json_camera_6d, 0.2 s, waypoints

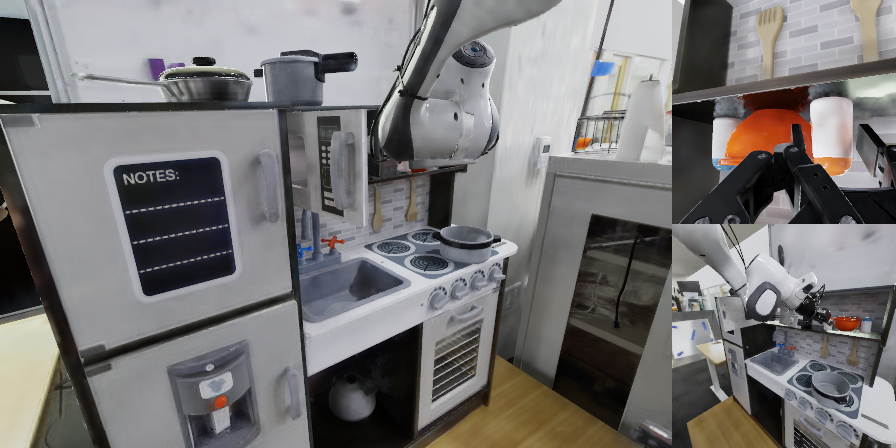R 184 -166 814, -6 26 96, -99 9 -8, 44. Camera 342, -4 -95 -30
{"arm": {"position": [0.184, -0.166, 0.814], "rotation": [0.112, 0.960, -0.255, -0.992, 0.093, -0.083], "gripper": 0.044}}

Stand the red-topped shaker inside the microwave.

{"arm": {"position": [0.178, -0.164, 0.827], "rotation": [0.095, 0.963, -0.251, -0.993, 0.075, -0.089], "gripper": 0.044}}
